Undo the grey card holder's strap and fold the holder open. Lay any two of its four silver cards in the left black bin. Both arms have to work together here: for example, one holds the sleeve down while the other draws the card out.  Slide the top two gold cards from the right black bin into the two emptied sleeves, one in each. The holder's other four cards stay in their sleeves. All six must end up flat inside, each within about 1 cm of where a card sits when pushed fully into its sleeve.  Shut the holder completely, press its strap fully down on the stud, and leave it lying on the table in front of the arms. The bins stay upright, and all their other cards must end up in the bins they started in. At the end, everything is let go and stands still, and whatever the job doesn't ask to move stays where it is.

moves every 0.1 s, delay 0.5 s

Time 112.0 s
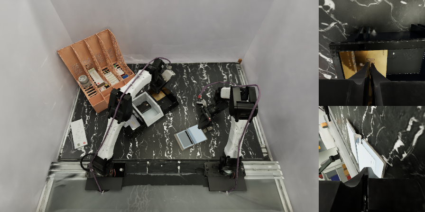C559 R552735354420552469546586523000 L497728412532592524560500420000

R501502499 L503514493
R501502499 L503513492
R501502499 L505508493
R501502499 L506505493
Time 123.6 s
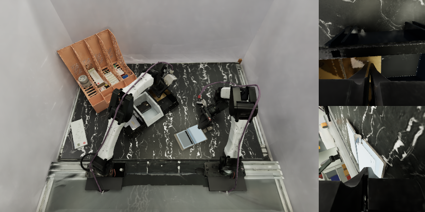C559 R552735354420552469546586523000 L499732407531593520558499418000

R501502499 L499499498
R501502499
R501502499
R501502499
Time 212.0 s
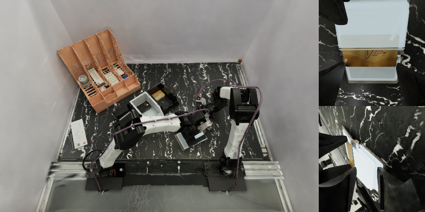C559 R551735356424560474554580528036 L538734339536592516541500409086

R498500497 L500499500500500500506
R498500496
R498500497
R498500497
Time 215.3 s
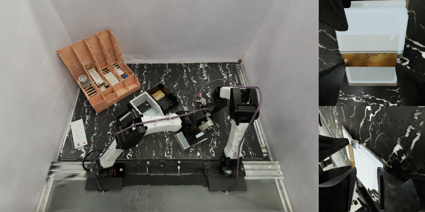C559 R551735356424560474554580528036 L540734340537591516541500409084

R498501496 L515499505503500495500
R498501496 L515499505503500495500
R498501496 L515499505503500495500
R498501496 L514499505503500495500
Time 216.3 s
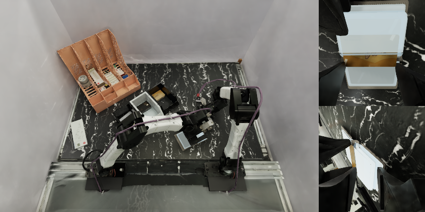C559 R551735356424560474554580528036 L541734340537592516541500409084

R498501496
R498501496 L498498499
R498501496 L497498499
R498501496 L497498499
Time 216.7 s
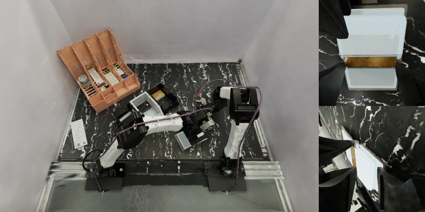C559 R551735356424560474554580528036 L545735342541589518541500409084

R498501496 L498498499
R498501496 L498498499
R498501496 L498498499
R498501496 L498498499
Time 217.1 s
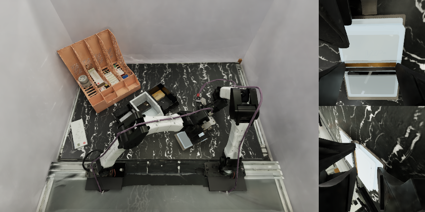C559 R551735356424560474554580528036 L545735342542589518541500409084

R498501496 L498498499
R498501496 L498498499
R498501496 L497498499501500497500
R498501496 L497498498503500493500
R500497497498499502500 L496498498505500489500
R503494497497499503500 L496497498506500486500
R503494497497499503500 L496497499505500490500
R503492496497498503500 L496497499504500491500
R504489494496498503500 L496497498504500491500
R505488493495499503500 L495497498504500491500
R505486490493499504500 L495497498503500493500
R504483486491500504500 L495497499502500496500
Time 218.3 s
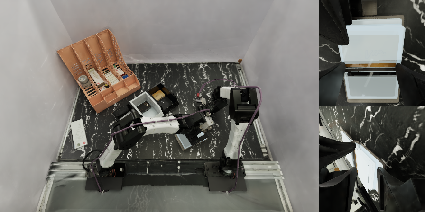C559 R551735357424560473553580529036 L545735342551583523540500409084

R504481484490500504500 L495497499
R503481484490501504500 L494498498
R502482484489502503500 L493498497
R499481483488503504500 L493499497
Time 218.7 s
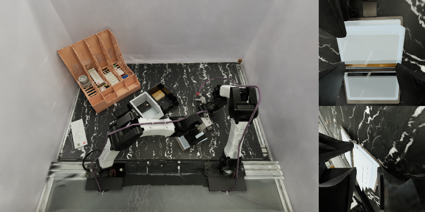C559 R552735358425560473551579533036 L545735342557578525541500409084

R497480483487503504500 L494499497
R497480483487503504500 L495500498
R497481483487503504500 L496502499
R496481482487503504500 L497503499
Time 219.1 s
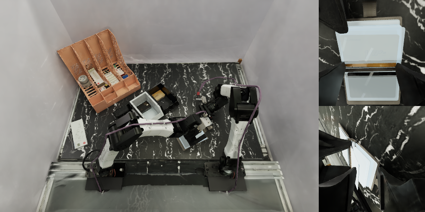C559 R554735359426561472551578537037 L545734342559576526541500409084

R495481482487503504500 L497504499
R494482483488503503500 L497504498
R494483485489503503500 L497504499
R494485487490503503500 L497504499
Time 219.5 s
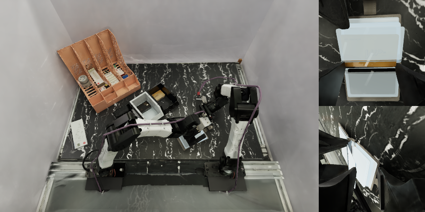C559 R555735359426561473550578537037 L545733342560576527541500409084

R495487489492502503500 L497503499
R497490492494502502500 L498503499
R498494495496501501500 L498503499
R499497497 L498503499
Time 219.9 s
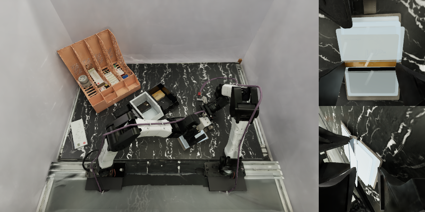C559 R555734357425559470550580533037 L545733342560576527541500409084

L498502499
L498502500
L499502500
L499502500
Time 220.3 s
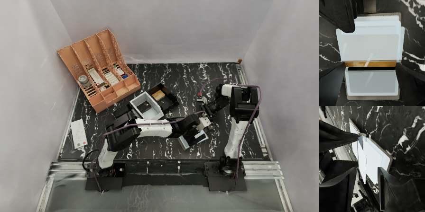C559 R553731355423555468548583527037 L544733342559576526541500409084

hold
hold
hold
hold
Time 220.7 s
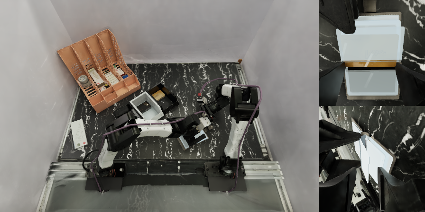C559 R553730355423554468548584525037 L544733342559576526541500409084

hold
R493501500
R485502498
R481502497
R478501496
R481500499 L501501500500500500514
R484499500 L501500500500500500508
R489499503503502501500 L501501500500500500507
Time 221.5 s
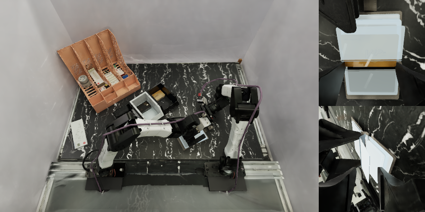C559 R553731354423555468549584524037 L544734342559577526541500409084

R492498503
R494497503 L499494499
R494495503 L496488498
R493493502 L488477494499500502500
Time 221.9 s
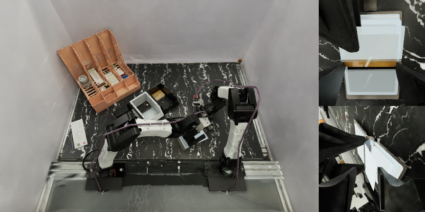C559 R548731351424555467549583525037 L544734342559577526541500409091

R492490501 L481466490498500503500
R489488500 L473458487498500504500
R487487498 L468457484498499504500
R480488494 L463465481497499506500
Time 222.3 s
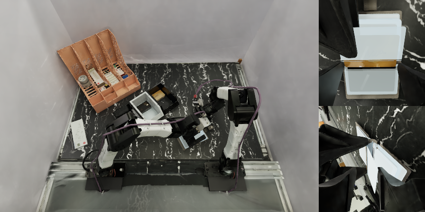C559 R547730351423556468550583525037 L543734341557578526541500409092

R474489490 L458475479496500508500
R468493489 L456486478496500509500
R465496490 L456492479495499510500
R466500493 L465496483496499508500
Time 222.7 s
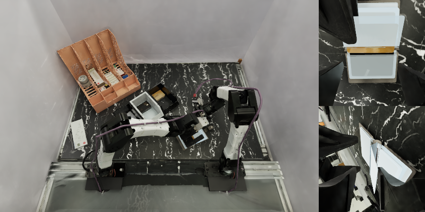C559 R544727351423556469550582527037 L536723338555580525541500409092

R468503495500502502500 L474497487497499506500
R476503501500503502500 L483500490498499504500
R479505502503503499500 L488502493498499503500
R482506501505503496500 L492502495
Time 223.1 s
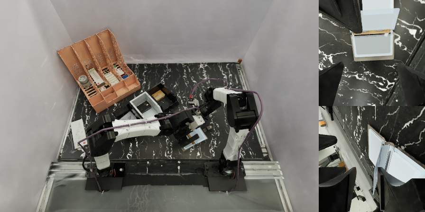C559 R538725346425557467550582527037 L527717334551583523540501408092

R483506500506502494500 L494501496
R486507502507501493500 L495500496
R490510505507502492500 L495500496
R493513506507502491500 L496500497
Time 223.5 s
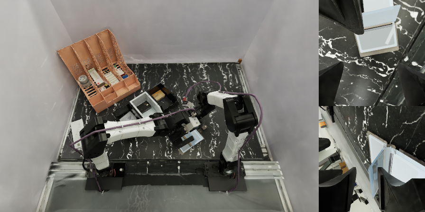C559 R531726343425557467552582525037 L522715332547585521540501408092

R494514506507502490500 L498499498
R493514507508501490500
R494513507507501491500
R496510508506501493500
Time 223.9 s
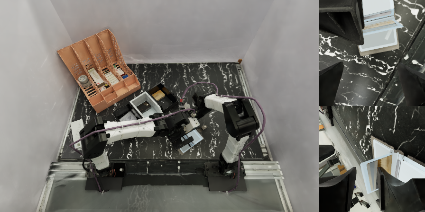C559 R526726341427561469555579528037 L521716331546586521540501408092

R498508508506501495500
R499506509505501497500
R499505508505500498500
R499505507505500499500
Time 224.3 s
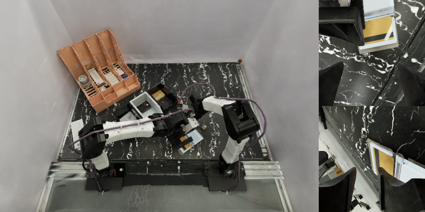C559 R525729340432568471561574529037 L520716331546586521541500409092

R499505507505500499500
R499504506504500499500
R499502504503500499500
R499501502
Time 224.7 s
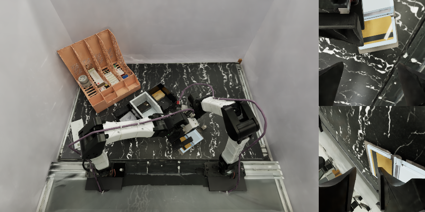C559 R525730340434570472564572529037 L520716331546586521541500409092

hold
hold
hold
hold
